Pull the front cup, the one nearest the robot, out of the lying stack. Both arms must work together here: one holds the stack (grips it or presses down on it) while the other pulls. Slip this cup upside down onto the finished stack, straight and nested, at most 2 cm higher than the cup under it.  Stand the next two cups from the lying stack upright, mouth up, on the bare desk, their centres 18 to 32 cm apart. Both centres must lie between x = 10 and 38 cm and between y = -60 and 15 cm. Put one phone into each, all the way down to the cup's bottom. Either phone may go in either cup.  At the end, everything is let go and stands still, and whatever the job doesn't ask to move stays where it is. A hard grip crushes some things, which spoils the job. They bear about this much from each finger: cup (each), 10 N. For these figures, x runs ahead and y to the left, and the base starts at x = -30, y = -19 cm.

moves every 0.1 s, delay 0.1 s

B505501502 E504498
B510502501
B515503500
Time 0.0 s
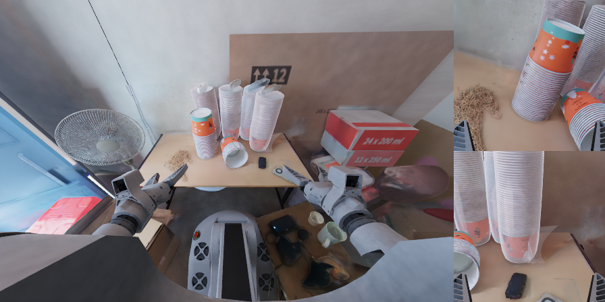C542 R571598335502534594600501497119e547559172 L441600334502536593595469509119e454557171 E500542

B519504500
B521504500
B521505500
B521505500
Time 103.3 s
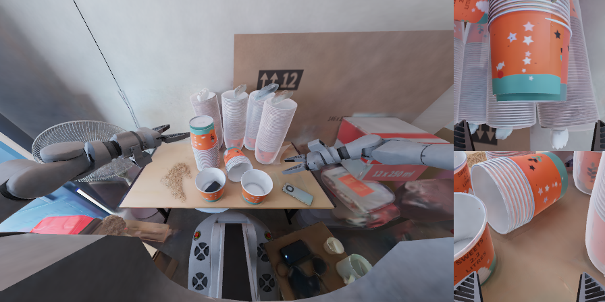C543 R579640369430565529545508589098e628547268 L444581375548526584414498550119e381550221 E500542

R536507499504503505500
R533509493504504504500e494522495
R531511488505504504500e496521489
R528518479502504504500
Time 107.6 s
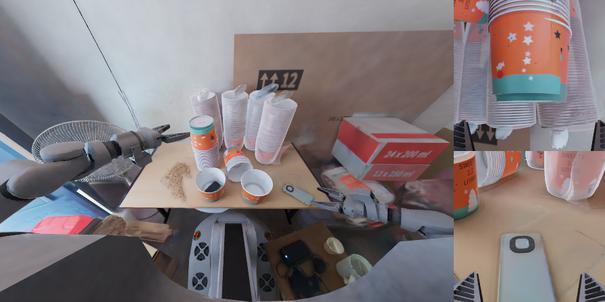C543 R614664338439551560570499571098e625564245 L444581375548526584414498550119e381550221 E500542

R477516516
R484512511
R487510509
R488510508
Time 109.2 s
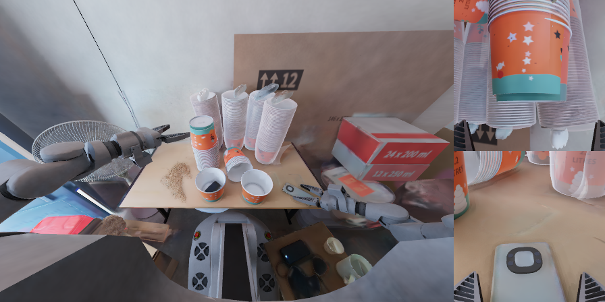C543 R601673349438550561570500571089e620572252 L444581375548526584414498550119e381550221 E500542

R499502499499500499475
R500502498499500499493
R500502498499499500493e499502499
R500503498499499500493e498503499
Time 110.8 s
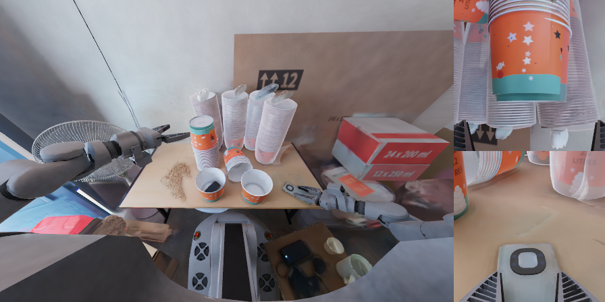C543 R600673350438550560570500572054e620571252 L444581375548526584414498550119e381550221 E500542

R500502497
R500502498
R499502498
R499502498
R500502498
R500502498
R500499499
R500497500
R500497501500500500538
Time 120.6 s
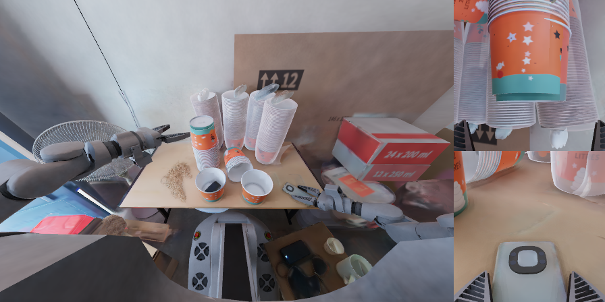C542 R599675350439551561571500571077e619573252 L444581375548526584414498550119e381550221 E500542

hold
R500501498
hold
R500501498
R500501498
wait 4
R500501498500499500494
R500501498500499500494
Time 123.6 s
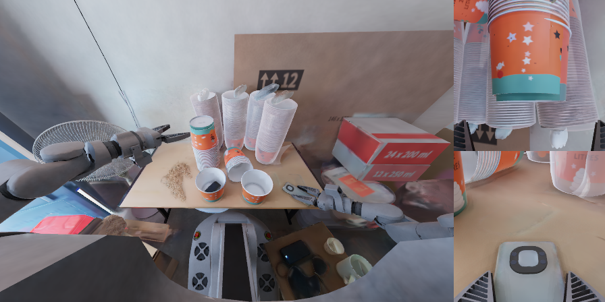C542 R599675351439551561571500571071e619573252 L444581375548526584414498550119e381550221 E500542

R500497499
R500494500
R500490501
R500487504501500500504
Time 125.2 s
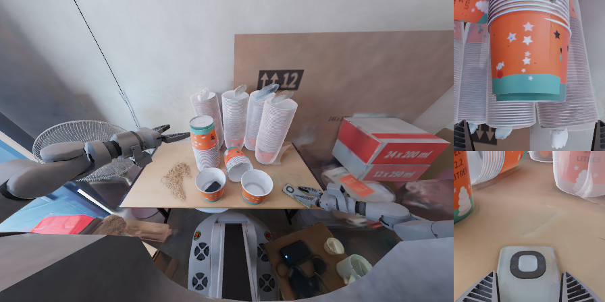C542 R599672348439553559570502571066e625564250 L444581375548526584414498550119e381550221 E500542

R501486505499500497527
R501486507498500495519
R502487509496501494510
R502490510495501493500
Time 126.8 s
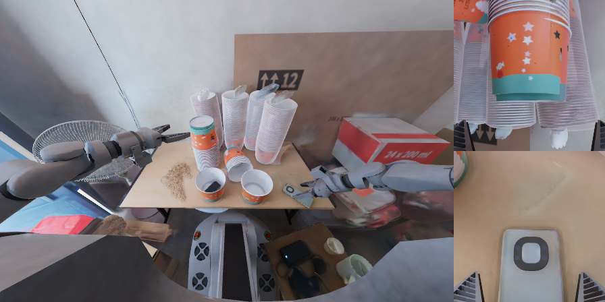C542 R599669347465588533569501572095e632537254 L444581375548526584414498550119e381550221 E500542

R497493509
R497494508
R498495507
R498495507
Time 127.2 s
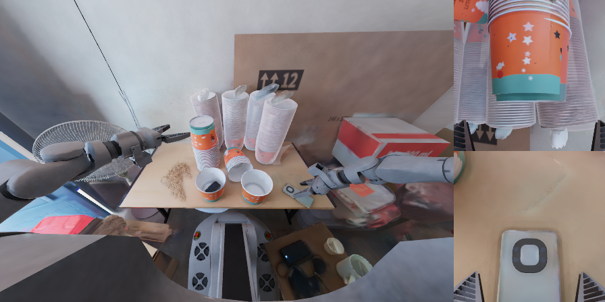C542 R599668348468590530569500572095e632537257 L444581375548526584414498550119e381550221 E500542

R498495507
R498496505
R498498503
R499499502
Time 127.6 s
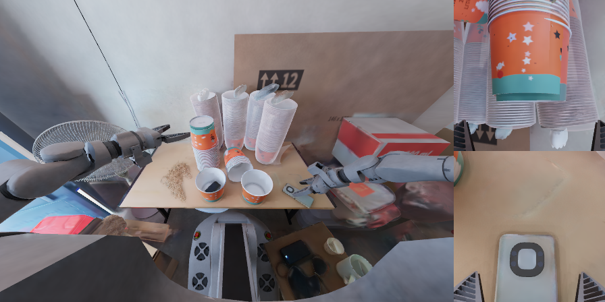C542 R598667349468589531569500573095e632536257 L444581375548526584414498550119e381550221 E500542

hold
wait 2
R501504498500500500495
R502509497500501500495
R503515494
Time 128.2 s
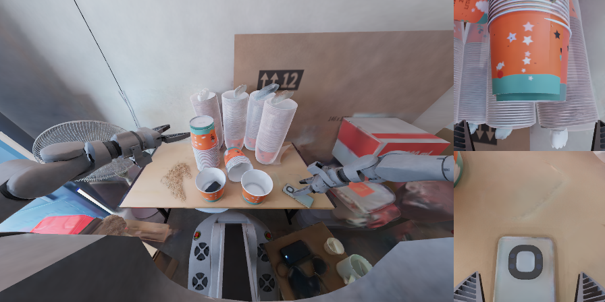C542 R598667350468589532569499573092e632536257 L444581375548526584414498550119e381550221 E500542

R503517491
R502514491
R501512492
R501511494e499496509
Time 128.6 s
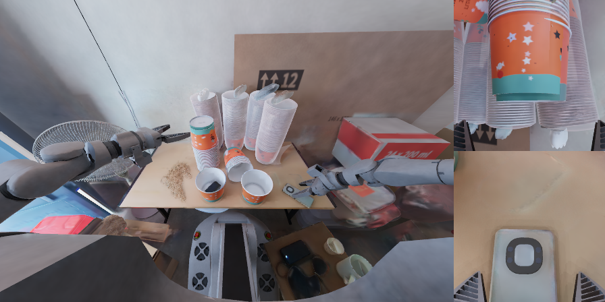C542 R599672349468589532569499572090e632537259 L444581375548526584414498550119e381550221 E500542

R501510494e499495509
R501501507
R499503505
R501507497
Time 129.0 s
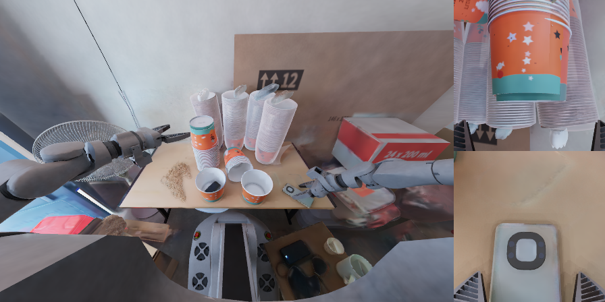C542 R600674349468589532569499572090e631536261 L444581375548526584414498550119e381550221 E500542

R500508495
R500508496e499496509
R500506496e499495508
R500500500 B500500500
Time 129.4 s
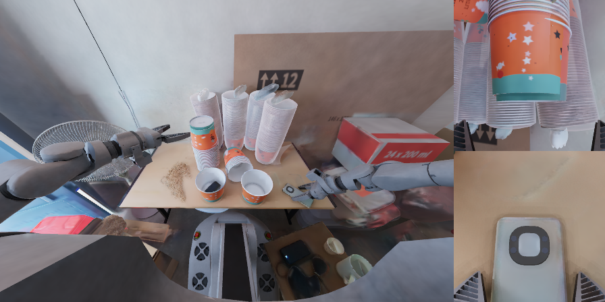C542 R600676348468589532570500572090e631536263 L444581375548526584414498550119e381550221 E500542

R500500500500500500500
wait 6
R500500499
R500500498
R500501497500500500494
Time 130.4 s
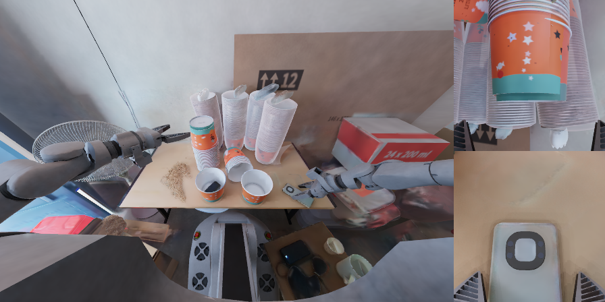C542 R599675349467589532570499572090e631536262 L444581375548526584414498550119e381550221 E500542

R501501497500500500494
R501501497500500500493e500493505
R500502497e500492507
R499496508501500500494
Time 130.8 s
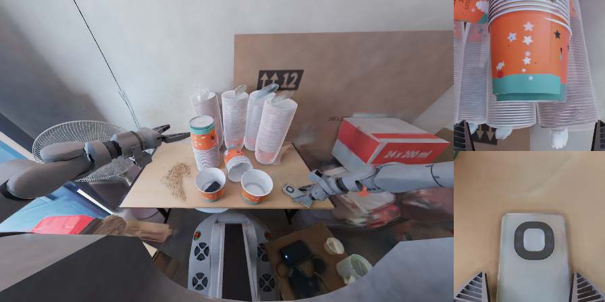C542 R600676346467589531569500572082e631535262 L444581375548526584414498550119e381550221 E500542

R500498505
R501501500500501500494
R501502499
R500502499500501500495
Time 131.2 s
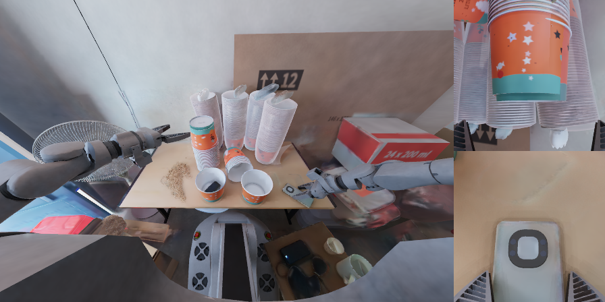C542 R599675348468589532569499572074e631534263 L444581375548526584414498550119e381550221 E500542

hold
R500501499500500500495e500497505
Re500497505
R500498504
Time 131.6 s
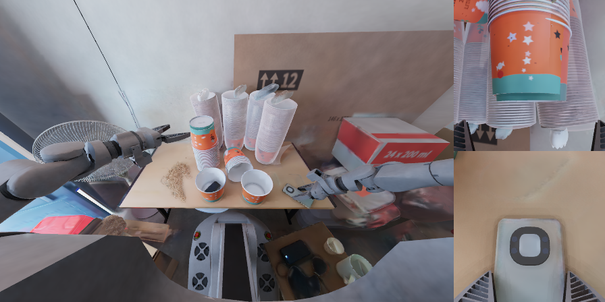C542 R599676347467589532570500572070e631534264 L444581375548526584414498550119e381550221 E500542

R500499503
R501500502
R501500501500500500495
R500500501500500500505
hold
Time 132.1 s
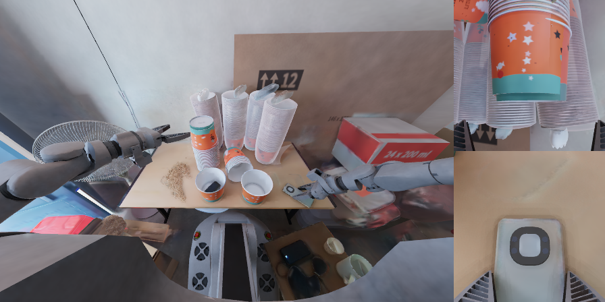C542 R600676347468589532570499572070e631534264 L444581375548526584414498550119e381550221 E500542

hold
hold
hold
R500500500500500500490
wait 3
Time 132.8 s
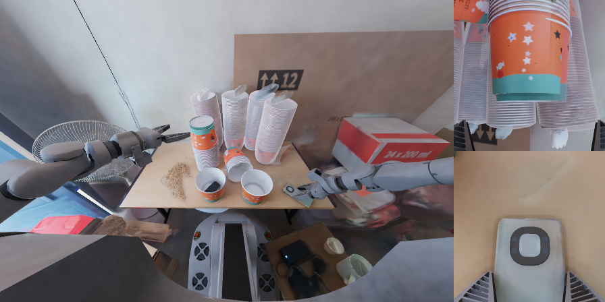C542 R600676347468589532570499572069e631533265 L444581375548526584414498550119e381550221 E500542

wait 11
R499499500
R499498500
R500498500
R501498499
R500498499
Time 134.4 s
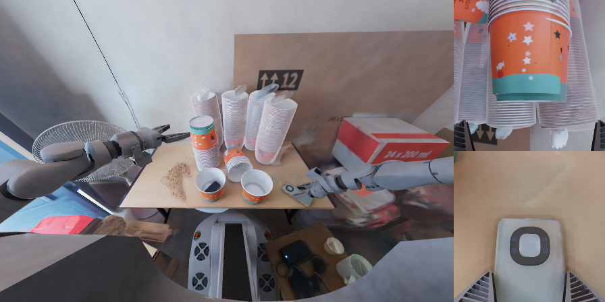C542 R599675348467589533570499572069e631533264 L444581375548526584414498550119e381550221 E500542

R499498498
R499498498
R500497498
R500497499
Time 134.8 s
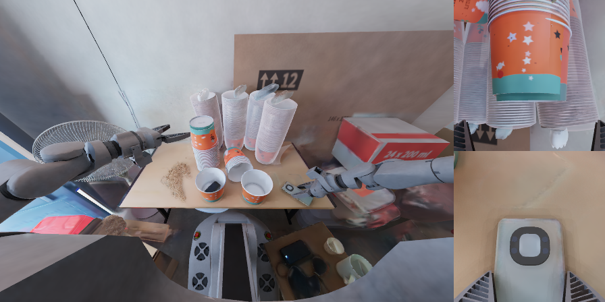C542 R598673348467589533570499571069e631533264 L444581375548526584414498550119e381550221 E500542

R500499498
R500500498
R501501497
R501501497
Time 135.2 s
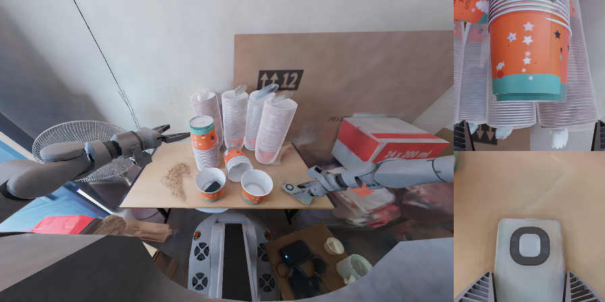C542 R598672349468589533570499571069e632532263 L444581375548526584414498550119e381550221 E500542

R501502497
R500502497
R500501498
R500501498
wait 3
R498494502
R495488505
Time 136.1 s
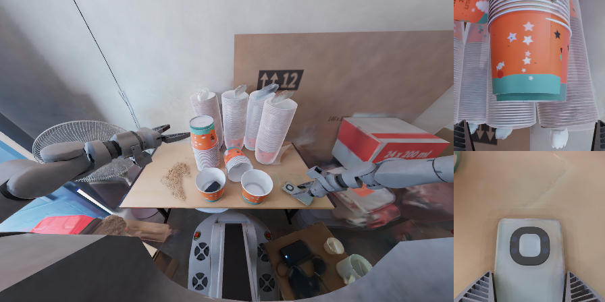C542 R598673348468589532570499572069e632532263 L444581375548526584414498550119e381550221 E500542

R492478510499499500490
R490472512498497500490
R488464515496495501490
R487460515494493501490
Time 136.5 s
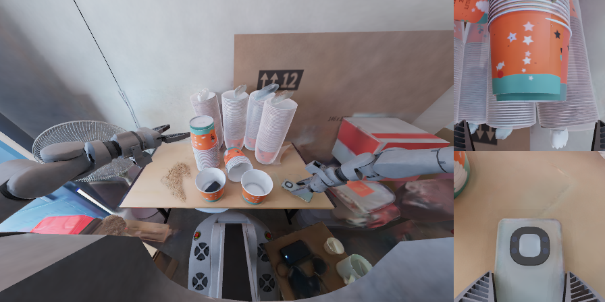C542 R595665350466590528567502574069e632529264 L444581375548526584414498550119e381550221 E500542

R486456517492491500490
R485453520491490500490
R485454518490489500490
R485455516490489501490e484485539
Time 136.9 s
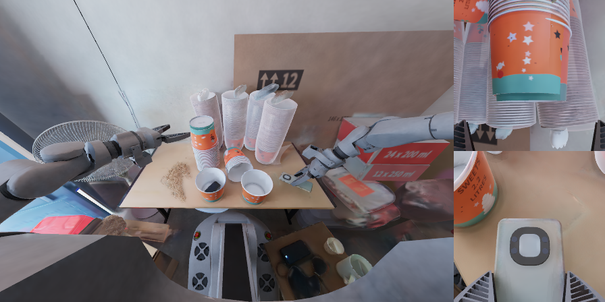C542 R589648353463592511557513581069e629522275 L444581375548526584414498550119e381550221 E500542

R483461514492488500490e483489534
R484470507493488498490
R480480501496488497490
R476485501500487496490
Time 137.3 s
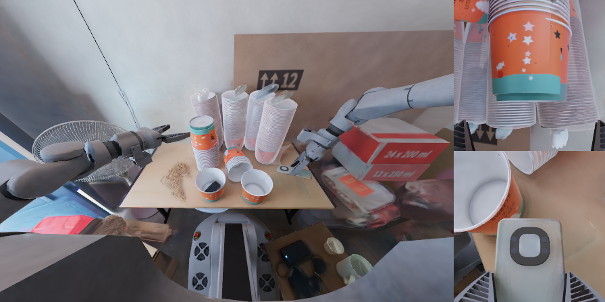C542 R582634357463593495543522587069e623516287 L444581375548526584414498550119e381550221 E500542

R472490497503486496490
R469492496505485496490
R469495495506486495490
R469496494506486495490
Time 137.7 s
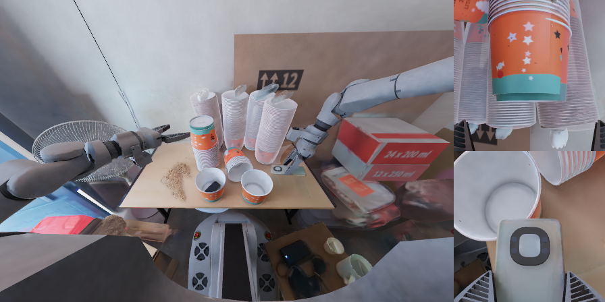C542 R572631355470595492527517595069e620511291 L444581375548526584414498550119e381550221 E500542

R470496494505486495490e494494507
R470496494505485495490e493496508
R470499492505486495490
R472500490505487496490
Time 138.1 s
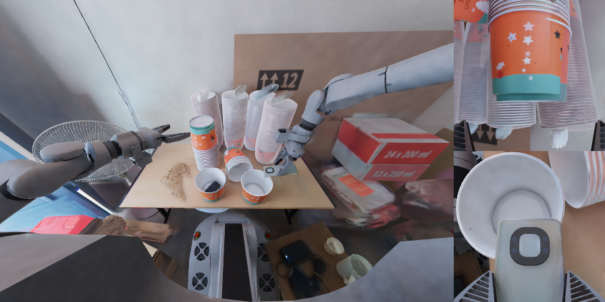C542 R561629353478597494508508599069e618508294 L444581375548526584414498550119e381550221 E500542

R481498495504491497490
R484497499503493498490
R485497500503493498490
R485497499503493498490
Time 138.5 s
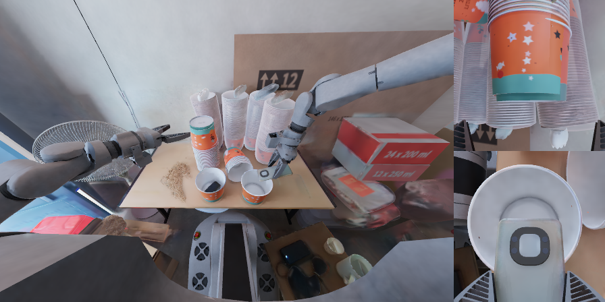C542 R553630350483598495496504600069e615505297 L444581375548526584414498550119e381550221 E500542

R487498499503494498490
R492498501502497499490
R493498501501497499490
R493498502502497499490
